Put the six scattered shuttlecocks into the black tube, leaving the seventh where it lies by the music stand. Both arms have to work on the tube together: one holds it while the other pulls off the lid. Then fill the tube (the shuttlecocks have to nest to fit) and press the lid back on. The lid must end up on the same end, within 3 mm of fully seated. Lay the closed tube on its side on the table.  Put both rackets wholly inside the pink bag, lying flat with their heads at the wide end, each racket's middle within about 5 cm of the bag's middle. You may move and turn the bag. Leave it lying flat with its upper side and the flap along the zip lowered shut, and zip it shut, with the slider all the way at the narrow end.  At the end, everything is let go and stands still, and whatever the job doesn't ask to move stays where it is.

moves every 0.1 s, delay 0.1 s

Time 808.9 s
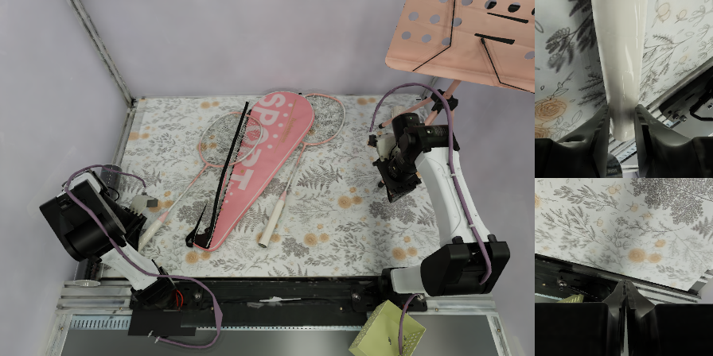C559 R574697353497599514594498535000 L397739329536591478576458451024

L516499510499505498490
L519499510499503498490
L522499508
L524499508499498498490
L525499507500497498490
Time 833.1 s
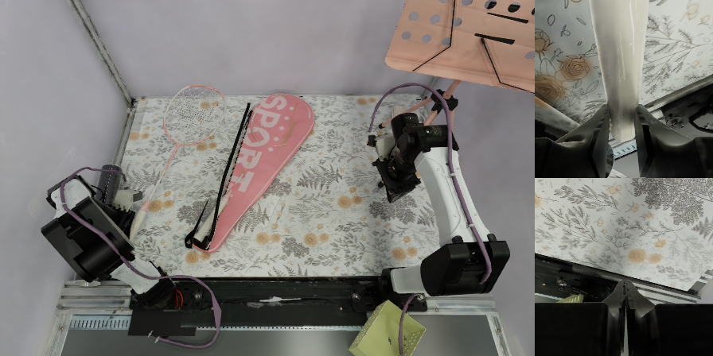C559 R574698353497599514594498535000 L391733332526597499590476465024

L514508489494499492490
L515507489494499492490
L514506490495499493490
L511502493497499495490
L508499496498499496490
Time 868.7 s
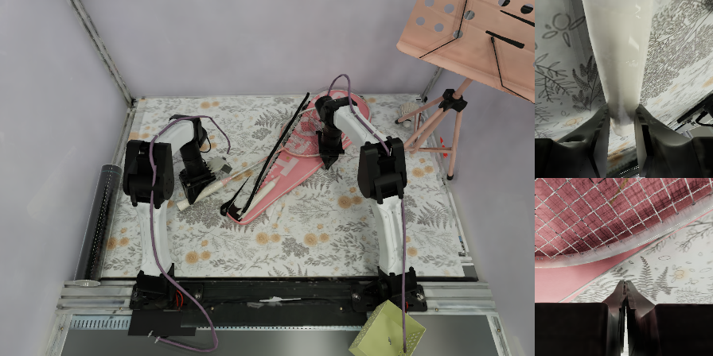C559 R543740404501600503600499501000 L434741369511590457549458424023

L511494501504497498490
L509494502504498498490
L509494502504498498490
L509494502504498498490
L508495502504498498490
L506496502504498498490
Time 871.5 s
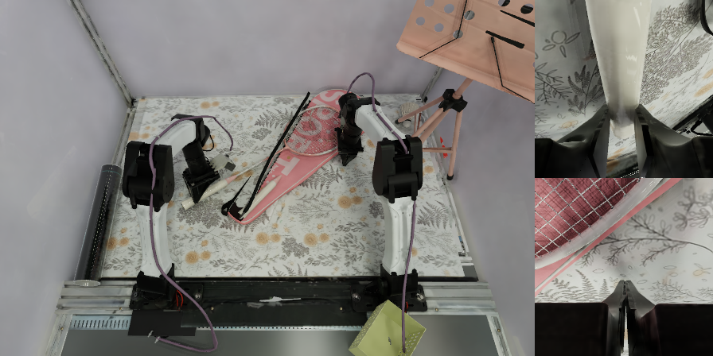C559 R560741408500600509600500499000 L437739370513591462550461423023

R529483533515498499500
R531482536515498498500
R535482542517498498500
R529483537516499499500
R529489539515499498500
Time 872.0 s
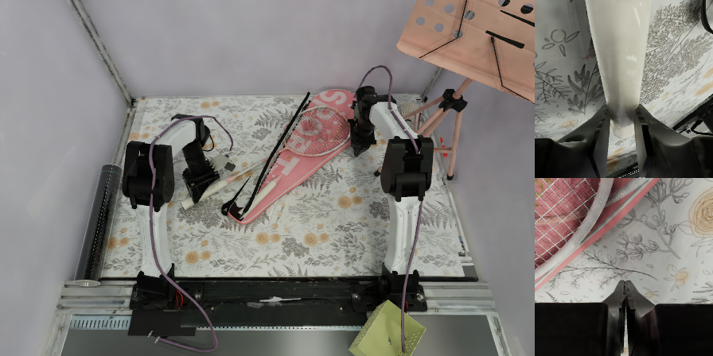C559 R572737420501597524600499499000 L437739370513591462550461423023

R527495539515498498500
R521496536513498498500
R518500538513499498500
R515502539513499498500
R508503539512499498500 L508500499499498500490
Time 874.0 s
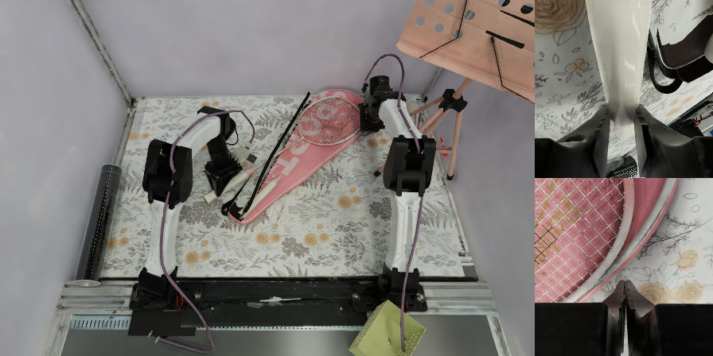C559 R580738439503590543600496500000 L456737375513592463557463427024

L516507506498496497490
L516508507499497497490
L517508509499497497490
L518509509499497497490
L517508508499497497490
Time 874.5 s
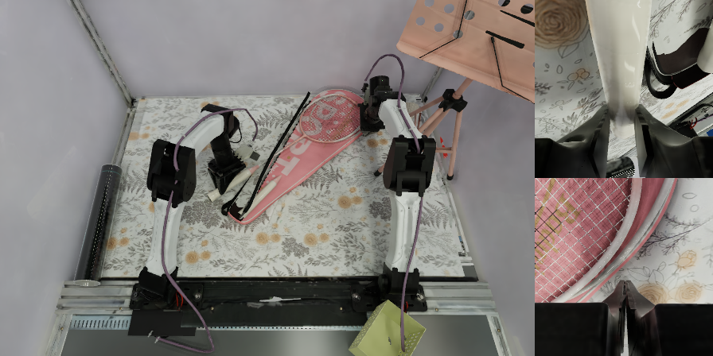C559 R580738439504590543600496500000 L458737377514592463558462427024

L515508506499497497490
L512508504499497497490
L511508503499497497490
L510508504499497497490
L510508504499497497490
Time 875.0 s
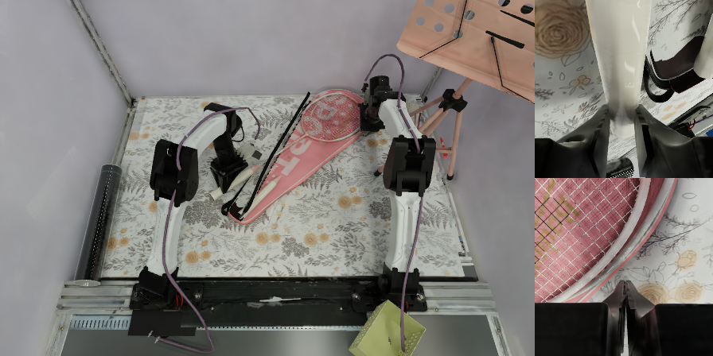C559 R580738439504590543600496500000 L459737377514592463558462428024

L510508504499498497490
L509508503499498498490
L506506503
L503503502
L501502502
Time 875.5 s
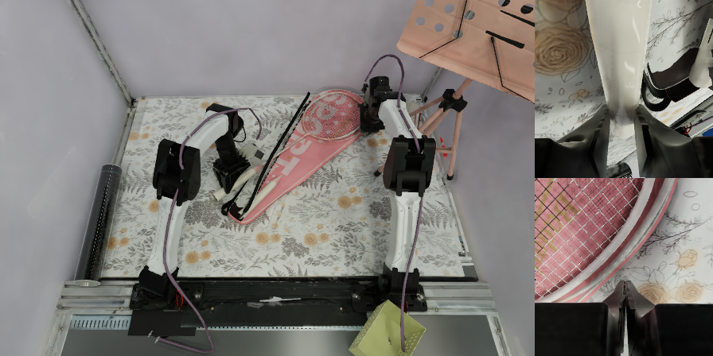C559 R580738439504590543600496500000 L462739378517591462558460429024

hold
hold
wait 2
L506501498501498500490
L513501495501496500490
L518501492500495500490
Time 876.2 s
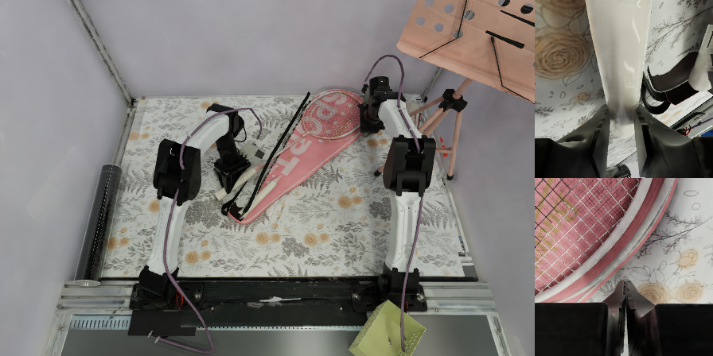C559 R580738439504590543600496500000 L463739378517591463559460430024

L520500488500494500490
L518499485499494500490
L514497483499493501490
L509495486500495501490
L509495487501495500490
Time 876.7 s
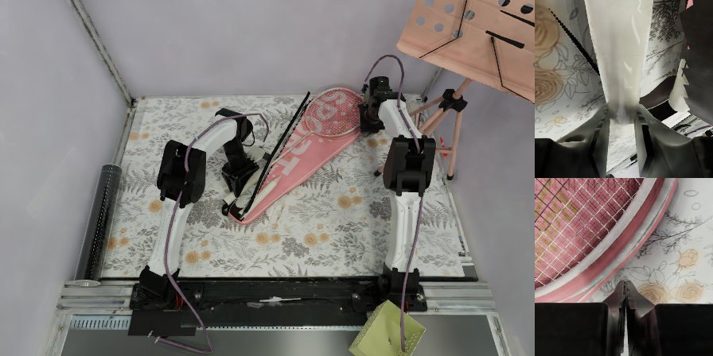C559 R580738439504590543600496500000 L470741375519591463563460433024

L508496489501496500490
L508496489501496500490
L507496490501497500490
L507497490
L506498490
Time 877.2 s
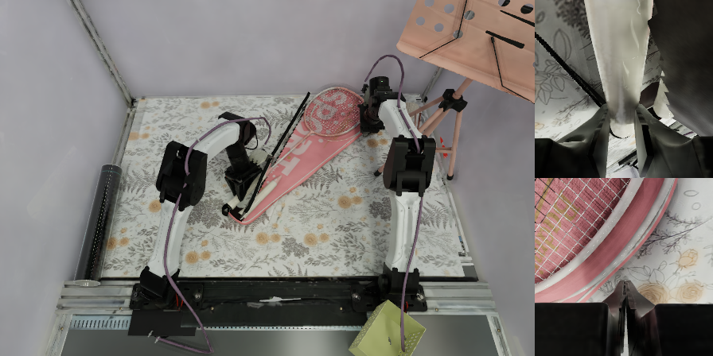C559 R580738439504590543600496500000 L473741372520591464566460436024

L506499490501499499490
L504499492
L502499494
L501499496
L500498496
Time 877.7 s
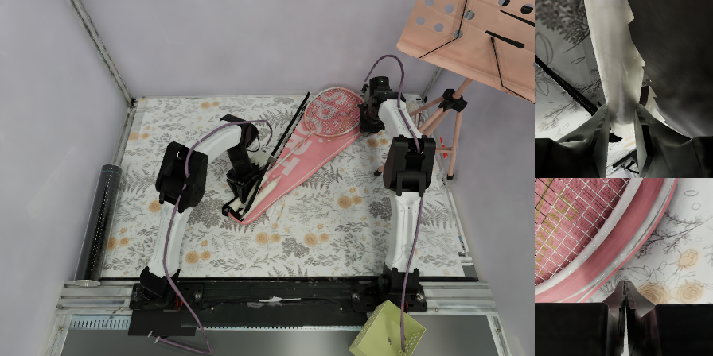C559 R580738439504590543600496500000 L474741371521591464567460437024

L501498496
L500498496
L500498497
hold
L500498501
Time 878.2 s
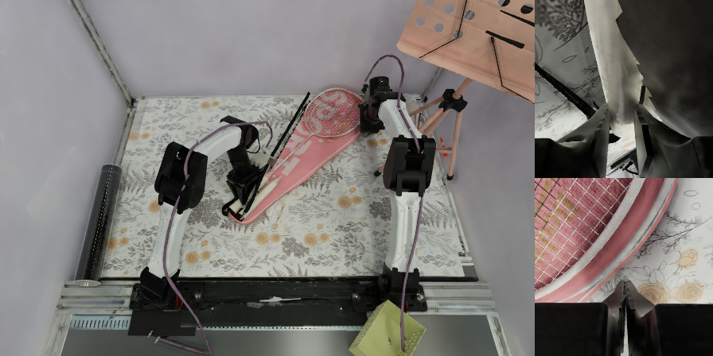C559 R580738439504590543600496500000 L475741369521591464567460438024

L500498502
L500498502
L500498502
L500498502
L500498502
L500498502
L500498502
L500498502
L499498502502500500514
L498498503501500500512
R498496489497506504500 L495489507501500500511
R495492478494512507500 L491480509
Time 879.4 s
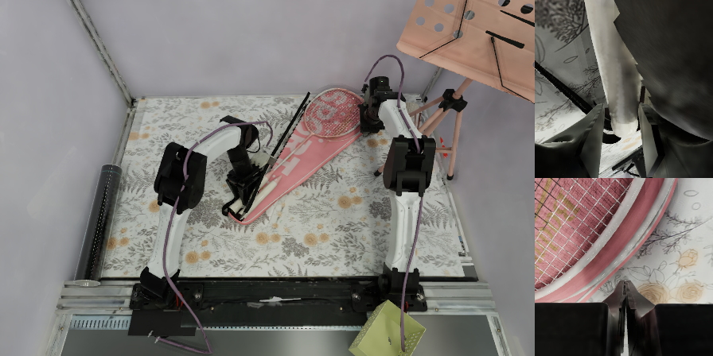C559 R580738439504591542600496499000 L475740370522591466566460436035

R492490468490518510500 L492477515500498499500
R489487464489521511500 L493478516500496497500
R483490465489523511500 L495489517500493495488
R477496464487524511500 L500497517500490492488
R469502466486525510500 L507501519501489488484
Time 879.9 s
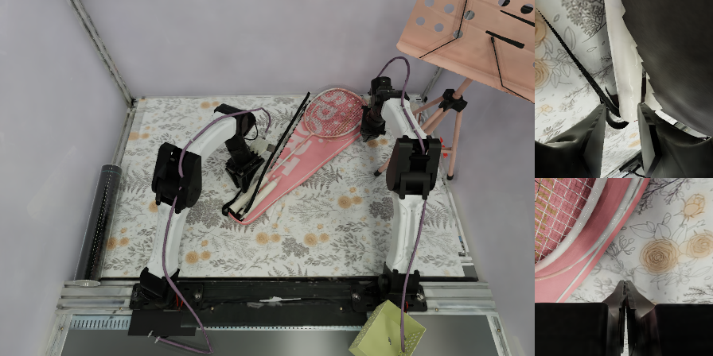C559 R578734427503595532597505478000 L475733378528592473565461435023

R463506469486526510500 L514502524503488486492
R456508469485525509500 L516502527504487484488
R456507469485526508500 L517502528504487484493
R459506470486526508500 L517503528504486483491
R462507471486527507500 L517504528504486483500
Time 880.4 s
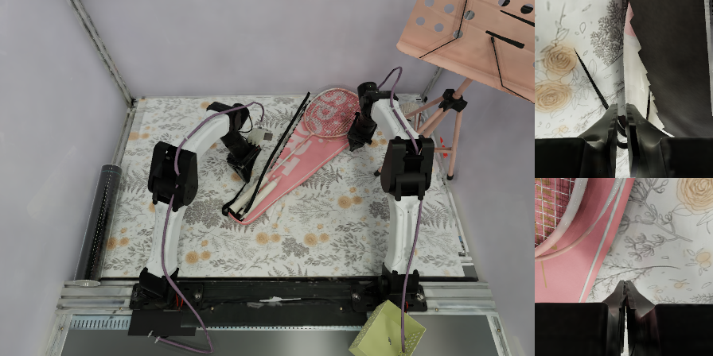C559 R564736417500598518587509452000 L481733388545588484564456437007

R471512479489521505500 L515511518502489487493
R478516489492515504500 L514516511501491490500
R486514494494509503500 L515513501499494493500
R492513495495506502500 L518508495499495495500
R495513495495504501500 L521501491499496496500
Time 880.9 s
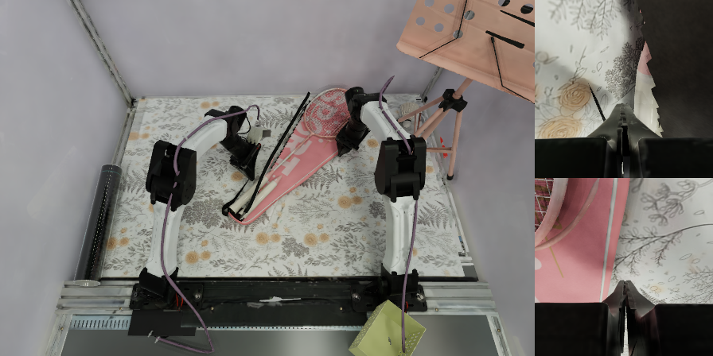C559 R557738413499599513578509438000 L484738391553584490565452441000

R495514494495502501500 L523498488499497497500
R493513493494499501500 L518497484496496496500
R490514492494496500500 L510498482493494496500
R489513491494494500500 L503501479490492496500
R488513491494492499500 L503501477488491495500
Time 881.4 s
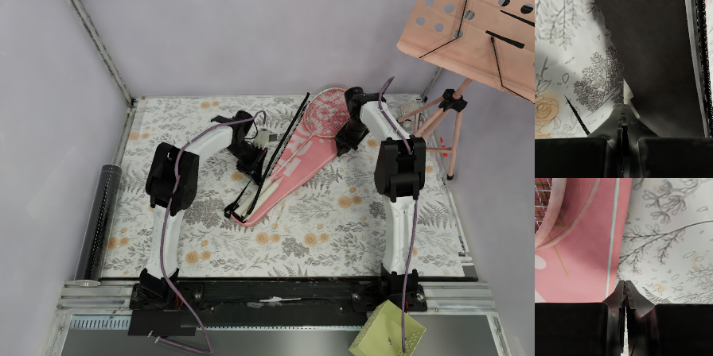C559 R556738413498599513577509437000 L489738386554583491565451441000

R489513490494491499500 L503501476487491494500
R490513490494490499500 L504501475487491494500
R490513491494489499500 L504500475488491495500
R489513491495489499500 L505499474489491496500
R485513495497486499500 L506498473489489497500
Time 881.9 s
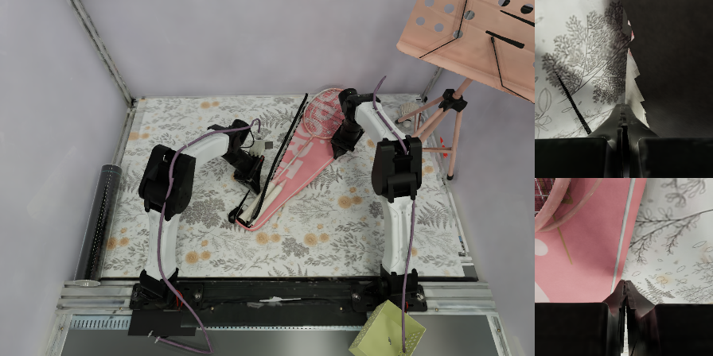C559 R553738411498599510582507443000 L488739378557581487568445452000

R481512498498484499500 L509498472490488498500
R478512501500482499500 L510498471489486499500
R475511504501481499500 L511499471490485499500
R473511507503480499500 L510500472490484500500
R471511509504480500500 L510502474491483500500
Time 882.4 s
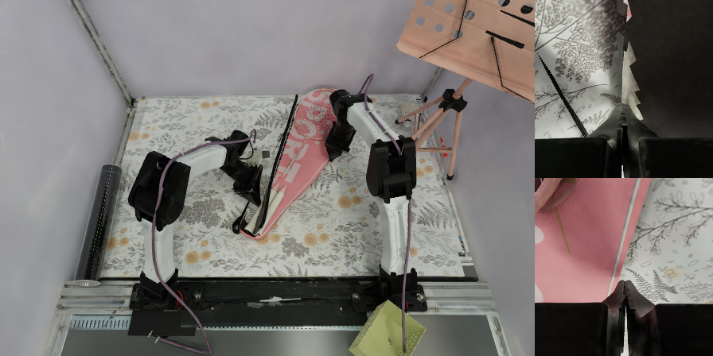C559 R548738409499600509591505458000 L489738367558580488573442464000

R469511511506480500500 L510503478491482500500
R467511514507480501500 L511504481492481500500
R465511520510479502500 L511504487493480500500
R463510525512479502500 L511504492495480500500
R461510529514479503500 L512504497496479500500
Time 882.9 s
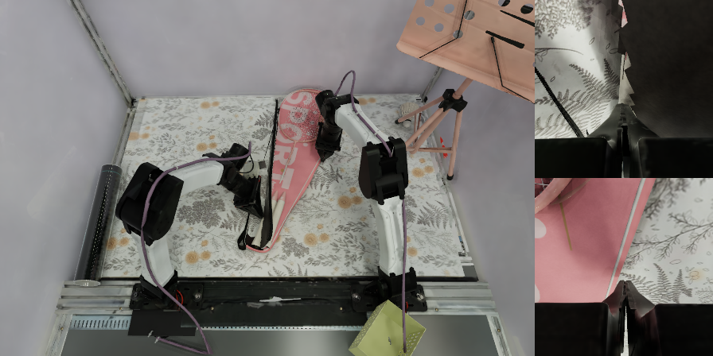C559 R540737410499599513598504479000 L491738358559580492578441481000

R458509533516480504500 L513504501497479499500
R452508537518479506500 L515504503497479499500
R445508541521479508500 L516504504497479498500
R438507544523478509500 L517503507497479497500
R441507544522483511500 L516503509499484497500
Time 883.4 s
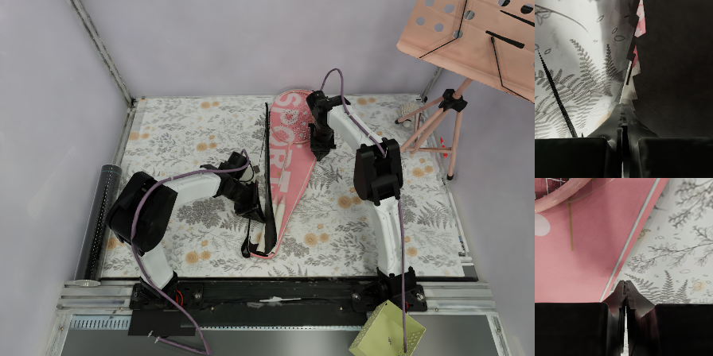C559 R536737411501599517600499500000 L492738355557582501582443500000

R435506547524482512500 L517502511499484496500
R442507543520486513500 L516501512500488496500
R444507539519485511500 L514501512500486497500
R449506532517484509500 L512501512501483498500
R454506527516482506500 L510503510500480499500
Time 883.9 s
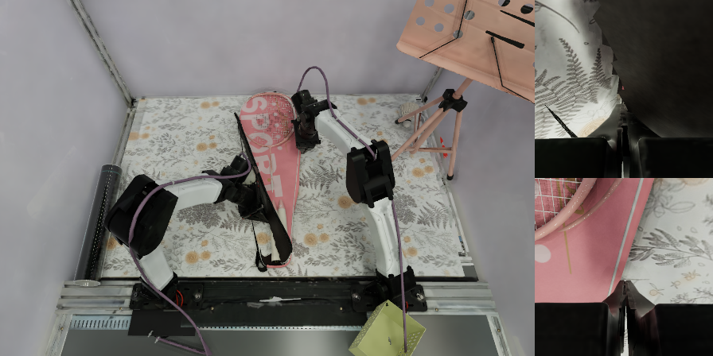C559 R521737421490593535599504516000 L495738356558581508580441511000

R454506523516481504500 L509503509500478499500
R454508518515481502500 L509503510500477499500
R455511515514481501500 L509504511500476499500
R458514511512482500500 L508504511500477499500
R463516508510484499500 L507503512500479499500
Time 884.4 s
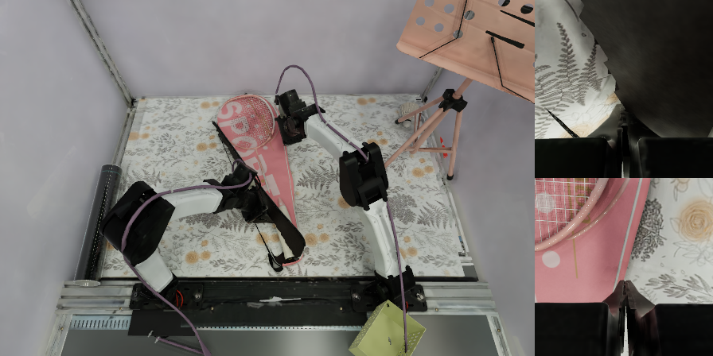C559 R506733427479584549593502537000 L498738356555581521576441528000

R469518506508486499500 L505503512500481499500
R477519505505489499500 L503503512500485499500
R480519503504491499500 L503503511501487499500
R482520502503492499500 L502504510501488499500
R481520501503492500500 L502504510501488499500
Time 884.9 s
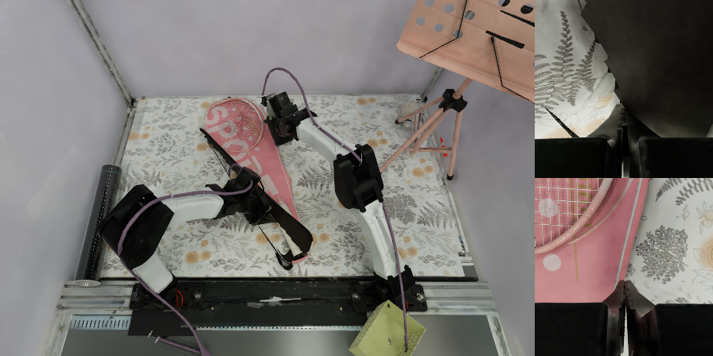C559 R499732429474581553588497547000 L499738357552581527572441537000

R480521500502492499500 L502504509500489499500
R482521501502492499500 L502504509500489499500
R484521502502493499500 L502504509500489500500
R486521502502494499500 L501504509501490500500
R488521501501495499500 L501504509501492500500
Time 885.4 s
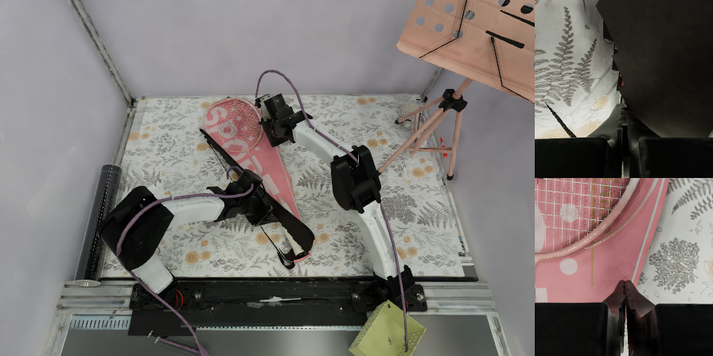C559 R495732429471578555585495552000 L500738357550581531569441542000

R490521501500496499500 L500504509501493499500
R493521501499497499500 L500504508501494499500
R494522501499497499500 L500504508501495499500
R494522501 L500504507501496500500
R495521500498498499500 L500503506500497500500
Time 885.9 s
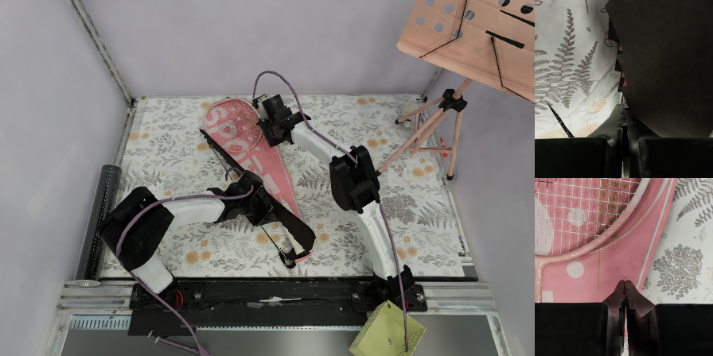C559 R493731430469577556584494554000 L500738358549580533567440544000

R497521498497498499500 L499504504
R499521495496499498500 L499505501
R501521492495499497500 L500505499
R502521491494499497500 L500505498
R502521491494499497500 L499504499
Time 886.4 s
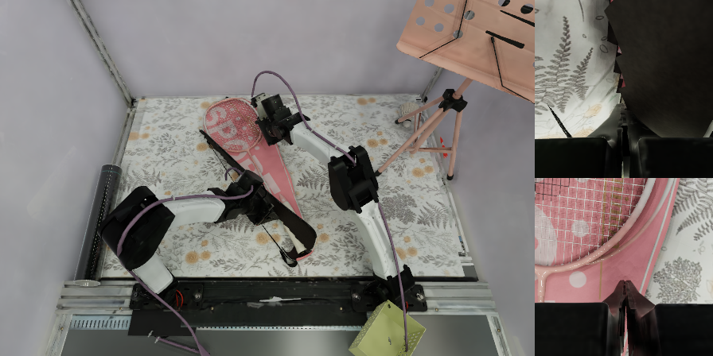C559 R491731432468575558584494554000 L500738359549580535566440546000

R502521490494499497500 L499502499
R503521490494499497500
R503521490494499497500
R500500500500500500500 L500500500
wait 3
R503494499498501501500
R506487498496501503500
R514487495491503507500
R521488492486504511500
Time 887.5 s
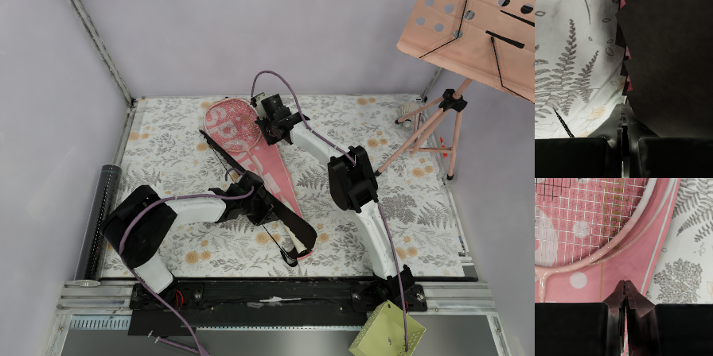C559 R491731431467575556583495555000 L500740359548581534566441546000

R527488490482506514500
R534488487479507515500
R530487488483507510500
R530487485484507508500
R528487484485507506500
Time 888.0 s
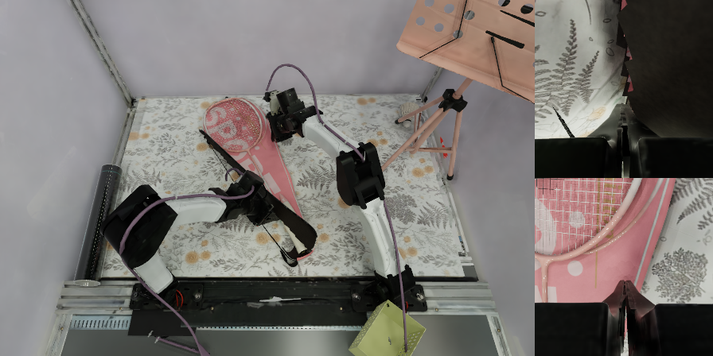C559 R496732431455577546583517553000 L500739359548581534566441546000

R528487483485506506500
R526487485487506504500
R525487486488506503500
R522486486489505503500
R515480490493504506500
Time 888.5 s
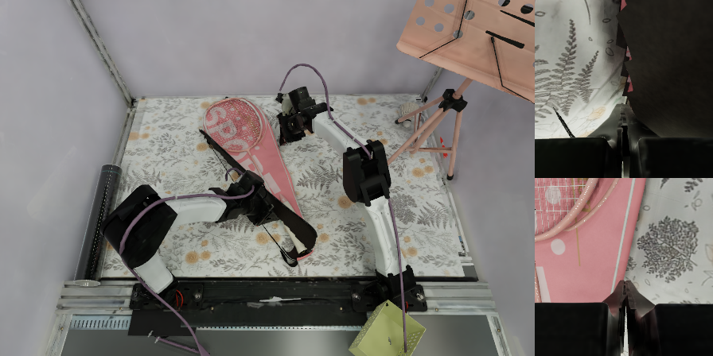C559 R504736426454582534585529544000 L500739359548581534567441546000

R512475496495504508500
R513474499496504508500
R511470502498504508500
R508470503500504507500
R504470504502503506500
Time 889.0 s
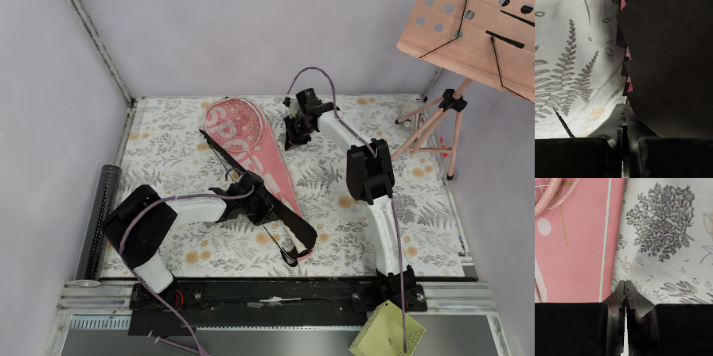C559 R507737424452583528585536539000 L500739359548581534567441546000

R502470504503502505500
R502470504504502504500
R503471505504502503500
R503471505504503503500
R503471505504502503500
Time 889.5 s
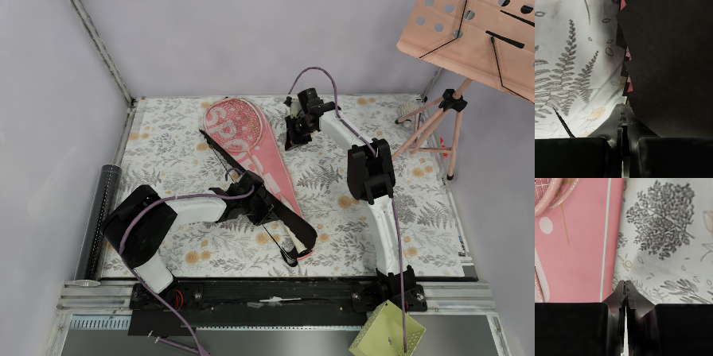C559 R507737423450583527584538538000 L500739359548581534567441546000

R503472506505502503500
R501474505505501502500
R500482503504500502500
R498495501
R498505500
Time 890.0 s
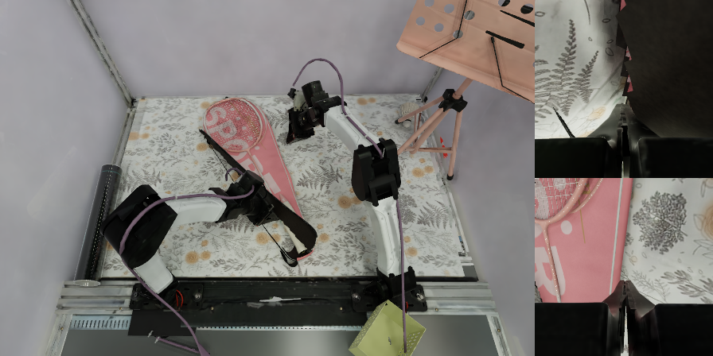C559 R508728425448580532584539538000 L500739359548581534567441546000

R499510500
R499509500
R499509500
R499509500
R499509500
R499508500
R499508500
R500508500
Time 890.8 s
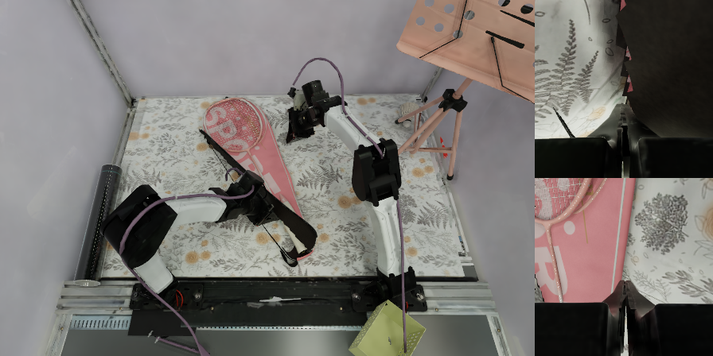C559 R508728425448579532584539538000 L500739359548581534567441546000

R500507500
R500505499
R500500500
R500494500
R500491500501500501500
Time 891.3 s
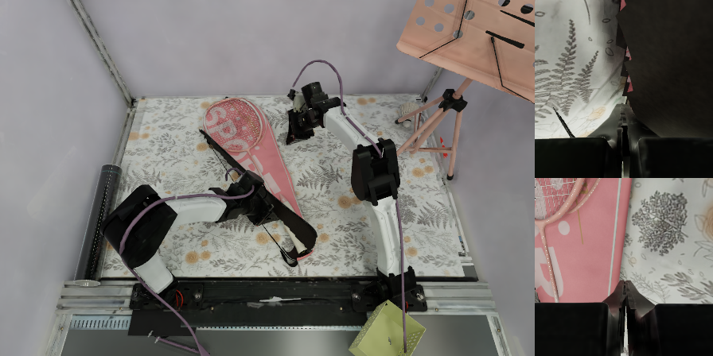C559 R508730425448580531584540538000 L500739359548581534567441546000

R500492500
R500492500
R500492500
R500492500
R500492500
R500492500
R500492500
R500493500
R501493501
R501493501
R501493501
R501493501
R501493501
R501493501
R500493501
R500493501
R500494501
R500496501
R500497501
hold
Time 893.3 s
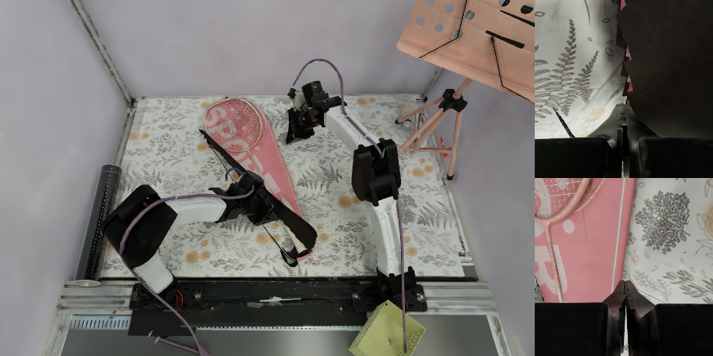C559 R508728424448579531583540538000 L500739359548581534567441546000

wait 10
R497510501
R495521501
R492530500500500499500
R489540498
R485539494497500498500
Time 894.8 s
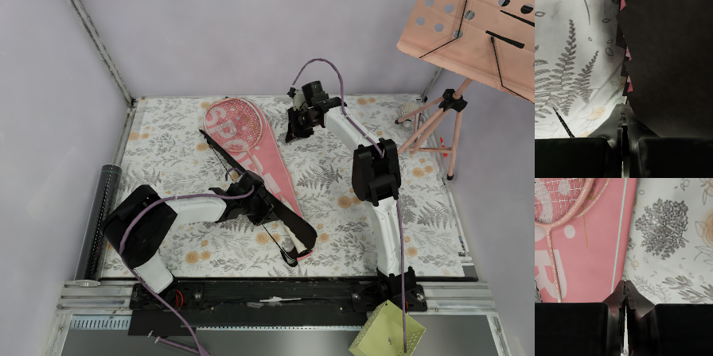C559 R507729426447578533583540539000 L500739359548581534567441546000

R482537494497500498500
R478534493498498497500
R478536492499497496500
R486537494498498496500
R488537496498498495500
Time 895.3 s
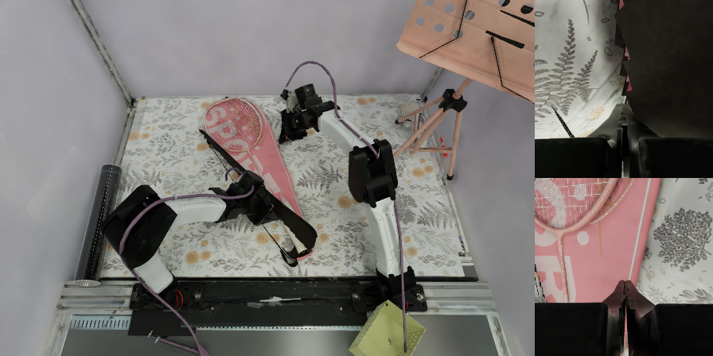C559 R501729425445576534581540543000 L500739359548581534566441546000

R491537497498498495500
R490537496498497495500
R491534498499498495500
R489529498500497495500
R489528500501497496500
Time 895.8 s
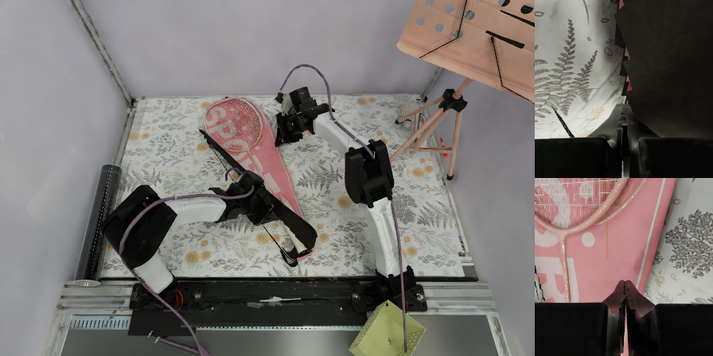C559 R498731424445577533581539545000 L500739359548581534566441546000

R489528500501496496500
R490530499500496495500
R492531499500497495500
R494531498499498495500
R497531497498499495500
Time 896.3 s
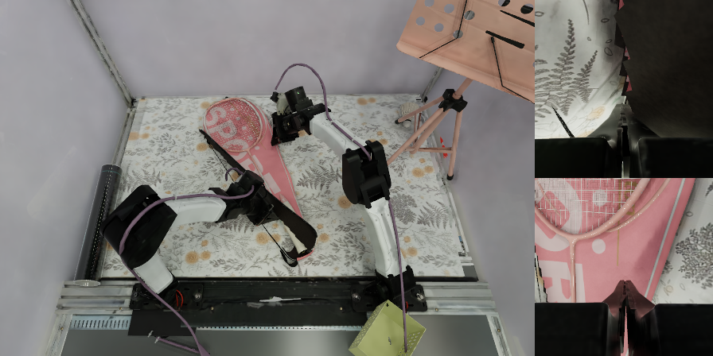C559 R494730424444576534579537548000 L500739359548581534566441546000

R498531498498499496500
R499531498498499496500
R499531498498499496500
R499530498497499496500
R499523497497499497500
